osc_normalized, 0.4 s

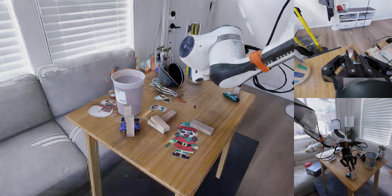R 439 -214 67, -38 -74 -55, -89 45 1, 23. Camera 332 591 434, 48 -70 -52, -82 -57 1

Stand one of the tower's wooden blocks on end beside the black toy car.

[0.001, 0.001, 0.003, 0.001, 0.000, 0.008, -0.14]
